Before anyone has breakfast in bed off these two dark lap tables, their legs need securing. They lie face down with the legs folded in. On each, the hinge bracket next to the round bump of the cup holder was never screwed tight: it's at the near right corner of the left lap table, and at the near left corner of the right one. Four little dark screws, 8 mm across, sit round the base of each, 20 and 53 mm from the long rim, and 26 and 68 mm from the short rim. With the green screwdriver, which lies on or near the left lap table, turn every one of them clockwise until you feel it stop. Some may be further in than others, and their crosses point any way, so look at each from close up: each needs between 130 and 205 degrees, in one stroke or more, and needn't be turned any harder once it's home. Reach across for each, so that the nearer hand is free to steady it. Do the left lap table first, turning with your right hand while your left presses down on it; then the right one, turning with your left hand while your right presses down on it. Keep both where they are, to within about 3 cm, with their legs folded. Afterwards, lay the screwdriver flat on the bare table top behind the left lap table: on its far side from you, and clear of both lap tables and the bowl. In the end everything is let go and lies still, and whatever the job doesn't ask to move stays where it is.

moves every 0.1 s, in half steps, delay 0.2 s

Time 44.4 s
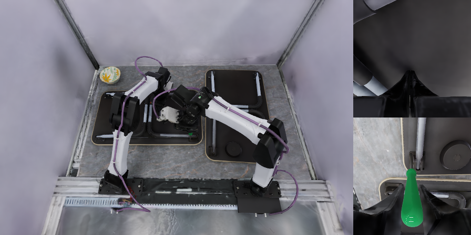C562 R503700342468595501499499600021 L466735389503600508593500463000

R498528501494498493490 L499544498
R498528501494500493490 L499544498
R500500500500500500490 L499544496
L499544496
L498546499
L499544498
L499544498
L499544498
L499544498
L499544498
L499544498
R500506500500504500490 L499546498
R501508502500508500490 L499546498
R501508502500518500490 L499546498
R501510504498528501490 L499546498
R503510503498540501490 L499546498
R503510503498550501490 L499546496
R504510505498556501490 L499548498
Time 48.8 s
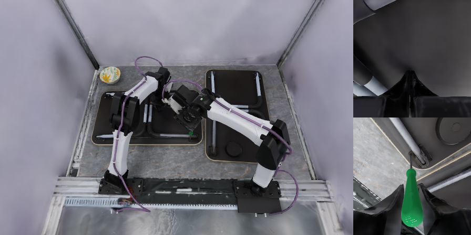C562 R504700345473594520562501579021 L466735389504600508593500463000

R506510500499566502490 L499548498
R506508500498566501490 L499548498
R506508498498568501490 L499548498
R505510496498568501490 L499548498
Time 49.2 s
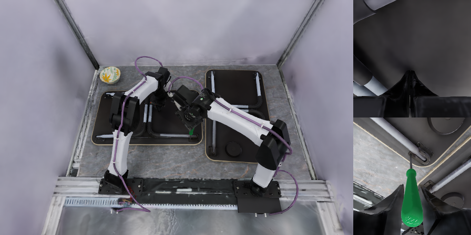C562 R505700346478594525578502562021 L466735389504600508593500463000

R503512497498566501490 L499548496
R503510497498566501490 L499548498
R503512497496566501490 L499548498
R503514497496566501490 L499548496
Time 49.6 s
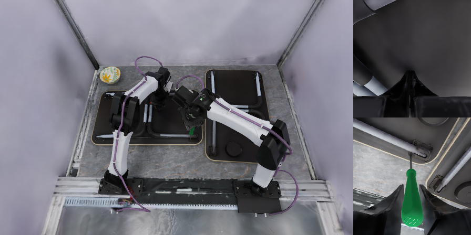C562 R507700346486594530594503535021 L466735389504600508593500463000

R501514496496566501490 L499548498
R501516496496568501490 L499548498
R501516496494568502490 L499548498
R501516496494566502490 L499548498
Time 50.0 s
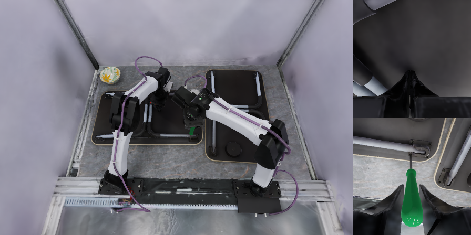C562 R508700346494595532600504509021 L466735389504600508593500463000

R501514496494566502490 L499546498
R501514496493566504490 L499546498
R501514496493568504490 L499546498
R501518496493568504490 L499546498
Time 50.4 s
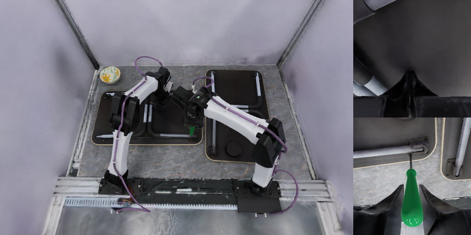C562 R509700346502595531598504482021 L466735389504600508593500463000

R501518498491568505490 L499546498
R501514498490570507490 L499546498
R501514498488570508490 L499546498
R501514498488570508490 L499548498
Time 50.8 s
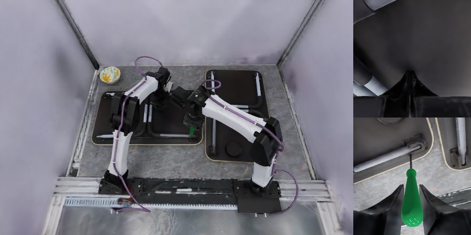C562 R510700346509595529592503460021 L466735389504600508593500463000

R499512498486570508490 L499548498
R499512498486568508490 L498548499
R499514498486568508490 L499548498
R499514498484568509490 L499548498
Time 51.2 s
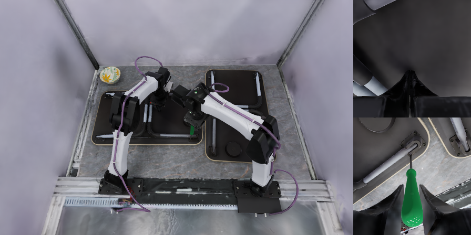C562 R512700346515596522577503437021 L466735389504600508593500463000

R498514499484570509490 L499548498
R498516499482570509490 L499548498
R499516498484570509490 L499548498
R496516499488554508490 L499548498
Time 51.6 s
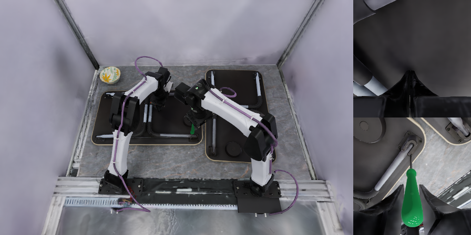C562 R514700347518598511554499416021 L466735389504600508593500463000

R491516498492538507490 L499550498
R500500500500500500490 L499550498
R500500500500500500490 L499550498
L499550498
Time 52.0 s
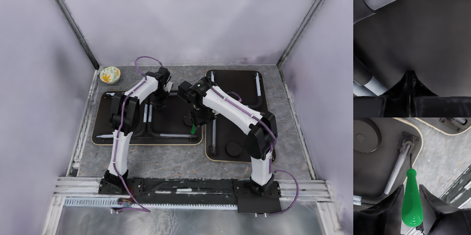C562 R515701347518598504538497408021 L466735389504600508593500463000

L499550496
L499550498
R496486499502496499490 L499550498
R496472499504490499490 L499548498
R498460499506486498490 L499548496
R503448497509486502490 L499548498
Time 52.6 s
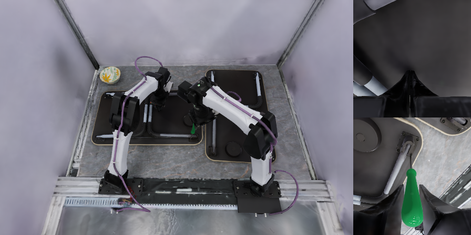C562 R515701347518598504540496408021 L466735389504600508593500463000

R502444493515462500490 L499548498
R506448486517436493490 L499548498
R505448482521400488490 L499548498
R502442485528374490490 L499546496
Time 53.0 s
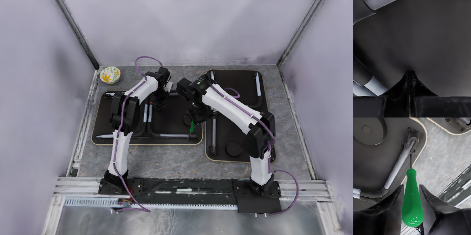C562 R513698348516598507548498412021 L466735389504600508593500463000

R505438490531356493490 L499546498
R512442490531346493490 L498548499
R515452496529340494490 L499546498
R510460499527338494490 L499548496
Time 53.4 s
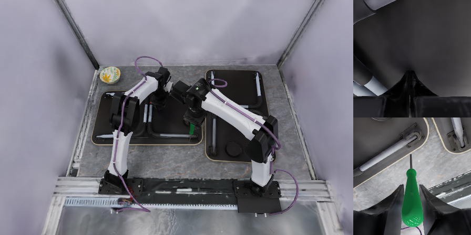C562 R511694344509597521588502452021 L466735389504600508593500463000

R504466501524336497490 L499548496
R499470498521334500490 L499548498
R498472494518332503490 L499548496
R498472492516332504490 L499546498
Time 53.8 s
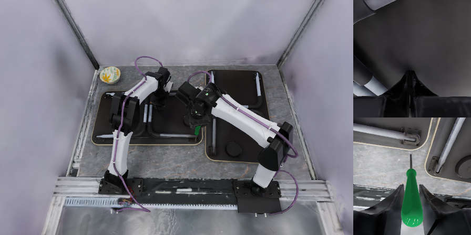C562 R513691343492596528597501525021 L466735389504600508593500463000

R500474494514332506490 L499546498
R502478491512332507490 L498546499
R504482484512332507490 L499546498
R506484477510332505490 L499546498
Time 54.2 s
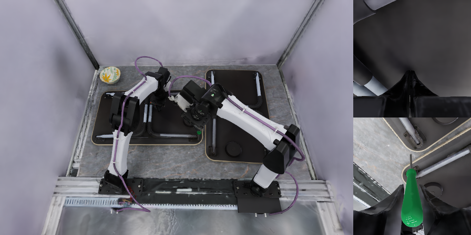C562 R513690341474595516551499586021 L466735389504600508593500463000

R507486473509330502490 L499546498
R506488471506332500490 L499546498
R504494478504376501490 L498546499
R506500479501422502490 L499546498
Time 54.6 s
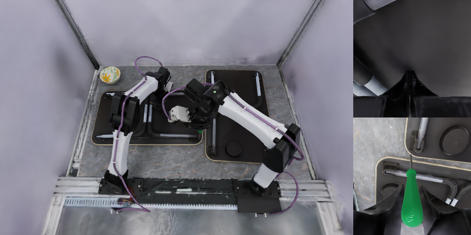C562 R514690340469595496476496597021 L466735389504600508593500463000

R505498482497460505490 L499546498
R502498487497480505490 L499546498
R503506489495490504490 L499546496
R504514493495496504490 L499546498
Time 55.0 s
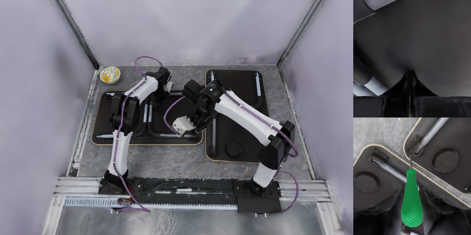C562 R514691339474595486439495579021 L466735389504600508593500463000

R504520493494498502490 L499548498
R501524498 L499548498
R498520499 L499548496
R498522501 L499548498
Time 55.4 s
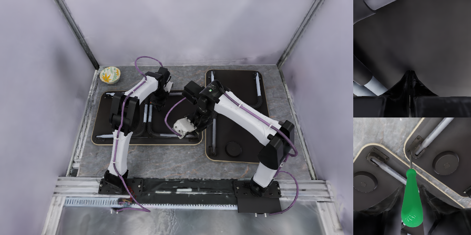C562 R514693339475595485437495577021 L466735389504600508593500463000

R499516498 L499548498
R501510498 L499548498
R499504496 L499548496
R499502496 L499548498
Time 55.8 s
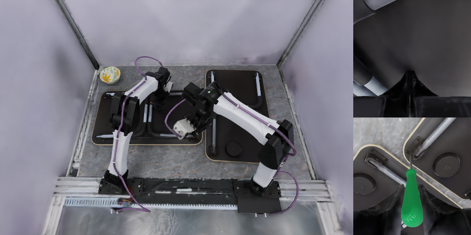C562 R514696339475596484436496577021 L466735389504600508593500463000

R499502496 L499548498
R499502496 L499548498
L499548498
R501498496 L499548498
R501496496 L499548498
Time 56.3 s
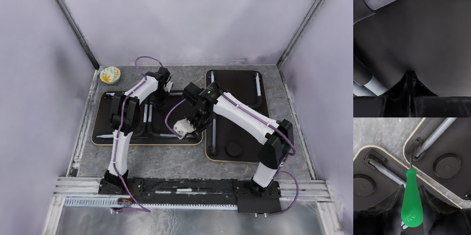C562 R514697339474595484437496577021 L466735389504600508593500463000

R503494495 L498548499
R503494495 L499548498
R503494497 L499548498
R503494497 L499548498
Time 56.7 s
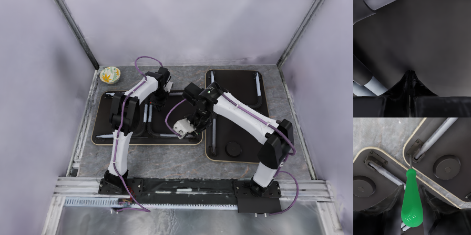C562 R513697339473595483437496577021 L466735389504600508593500463000

R503494497 L499548498
R503494497 L498548499
R503496497 L499548498
R503496497 L499548498
R502496499 L499548496
R502496499 L499548498
L499550498
L498548499
L497548497
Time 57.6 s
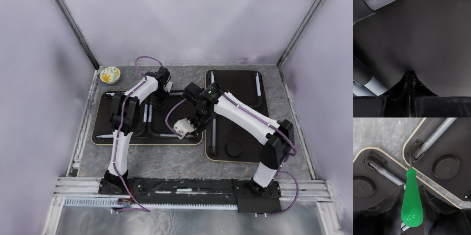C562 R513696339473595484437495577021 L466735389504600508593500463000

R506502498 L499548498
R509504495498500499490 L499548498
R508508498 L499548498
R504510499497500497490 L499548498
R500516500 L499548498
R498520501494500495490 L499548498
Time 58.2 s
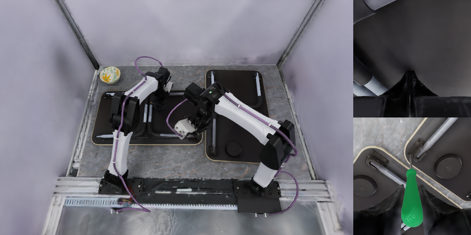C562 R514697339473595483437496577021 L466735389504600508593500463000

R498524501494500493490 L498548499
R496522501494500495490 L499548498
R496522501494500495490 L499548496
R496522501494500495490 L499548498
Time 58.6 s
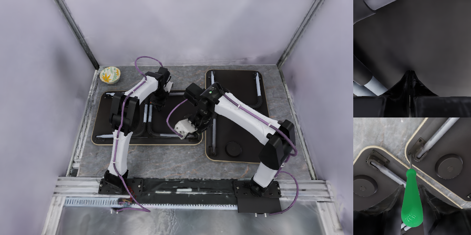C562 R515697339473595483437496578021 L466735389504600508593500463000

R496522501494500495490 L499548498
R496522501494500495490 L498548499
R496520501494500495490 L499548498
R498514501 L499548498
R498506501 L499548498
L499548498
L499548498
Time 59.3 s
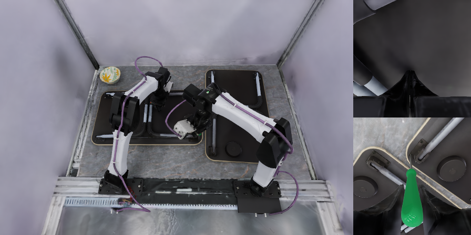C562 R514700339475595481437499578021 L466735389504600508593500463000

L499548498
R499504498 L498548499
L499548498
L499550498
L499550498
R500512500500504500490 L499550498
R500514500500508500490 L498550499
R502514501498518501490 L499550498
R502514501496528501490 L499550498
R501512504496540501490 L499550498
R504514505494550502490 L499550496
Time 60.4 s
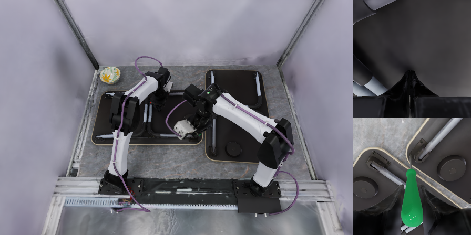C562 R514700339474595482439498579021 L466735389504600508593500463000

R504512505494558502490 L499550496
R504510505494562502490 L499550498
R504510505494564500490 L499550498
R504512505494564500490 L499550498
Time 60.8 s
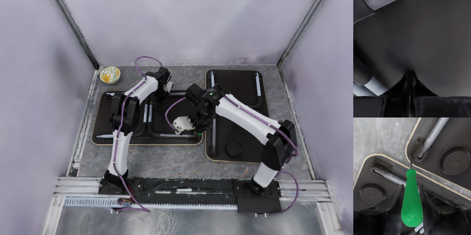C562 R514700340470594486453498588021 L466735389504600508593500463000

R505512503494550500490 L499550498
R504510501496534499490 L499548498
R504508499495520497490 L499548498
R503508497497512497490 L499548498
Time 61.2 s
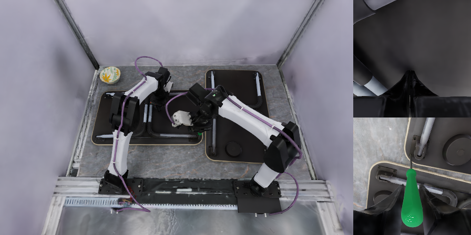C562 R515699341465594494478499598021 L466735389504600508593500463000

R500500500500500500490 L499548498
L498548499
L499548496
L499548498
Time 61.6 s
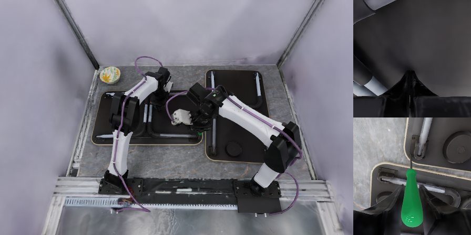C562 R515699341465594495482499598021 L466735389504600508593500463000

L499548498
L499548498
L499548498
L499548498
L499548498
L498548499
L499548498
L499548498
R501500502500518500490 L499548498
R501502502498534501490 L499550498
R503502503499548502490 L498550499
R506504505499558502490 L499550498
R506506505499564502490 L499550498
R504506505496568501490 L499550496
R506506507496570501490 L499550498
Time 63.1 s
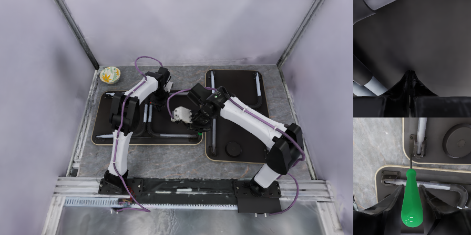C562 R515699342464593500498499600021 L466735389504600508593500463000

R506508505496570501490 L498550499
R505508503498570501490 L499550498
R505510503498570501490 L499550498
R504508501498570499490 L499550498
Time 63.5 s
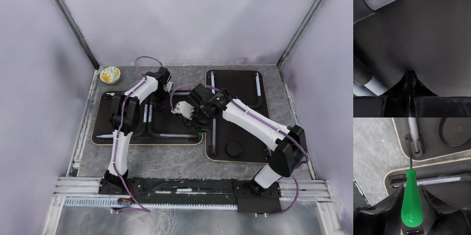C562 R515699343464593508522500598021 L466735389504600508593500463000

R506508500498568499490 L498550499
R506506498498568499490 L499550498
R505508496498568499490 L499550496
R505506496498568499490 L498550499
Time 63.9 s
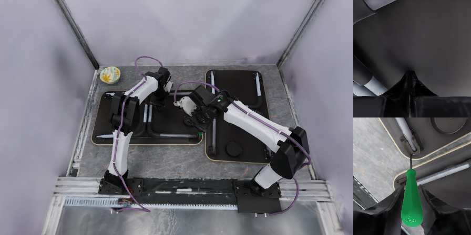C562 R516699344467593518552501586021 L466735389504600508593500463000

R507504494498568501490 L499550496
R507502494498570501490 L499550498
R507502494498570501490 L499550498
R506504492498570501490 L498548499
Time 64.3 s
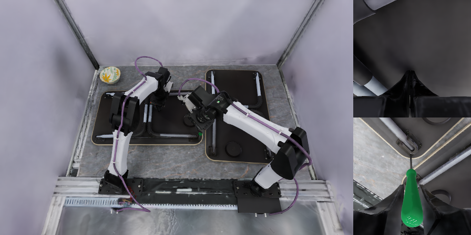C562 R516699344473593526573502568021 L466735389504600508593500463000

R506508492498568501490 L498548499
R506508492496568501490 L499548498
R506510492496568501490 L499548498
R505512490496568501490 L498548499
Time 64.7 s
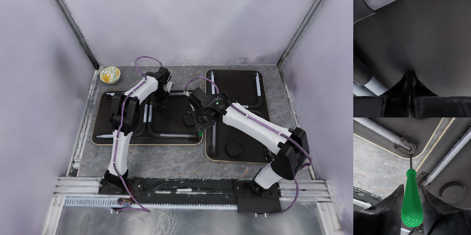C562 R517699344481593532589503545021 L466735389504600508593500463000

R504510491496568501490 L499548498
R504510491494568502490 L499548498
R504508491494568502490 L499548498
R502510491494568500490 L499548498
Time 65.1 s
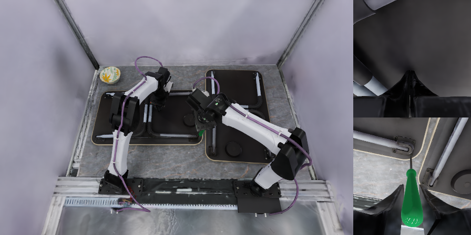C562 R518699344489593536598504518021 L466735389504600508593500463000

R501510489494568500490 L499548496
R499512490492566500490 L499548498
R501514489492566502490 L499548496
R502512491492566502490 L499548498
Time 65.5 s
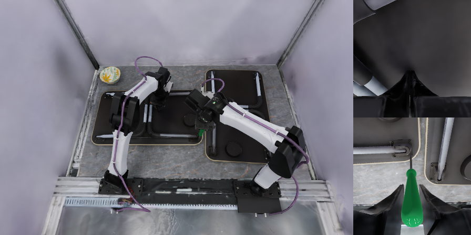C562 R519699344499593536599505489021 L466735389504600508593500463000

R500512492492566502490 L499548496
R500510494490566503490 L499548498
R500510494490566503490 L499548498
R500512494490566503490 L499548498
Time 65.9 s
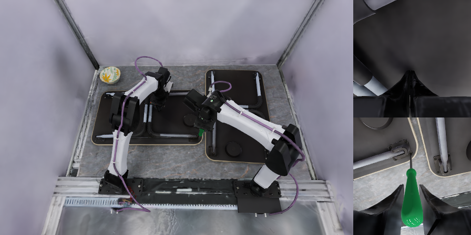C562 R520700344508594533593506463021 L466735389504600508593500463000

R501514496489568505490 L499548498
R501512498489568505490 L499546496
R501510498487568506490 L499546498
R499512498485568506490 L499546498
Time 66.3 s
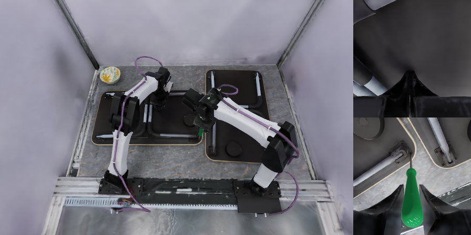C562 R521700344515595527579505439021 L466735389504600508593500463000

R499510498483568507490 L498546499
R500510500483568507490 L499546496
R498510501483566507490 L499544498
R498510501483566505490 L499544496
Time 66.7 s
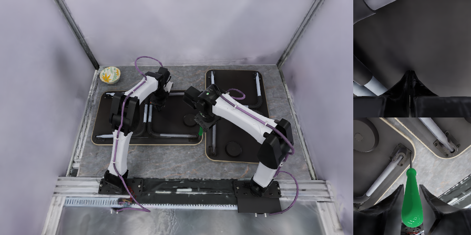C562 R522700344519596518559503419021 L466735389504600508593500463000

R498508501481566506490 L499542498
R500500500500500500490 L499542498
R500500500500500500490 L499542498
R500500500502494499490 L499542498
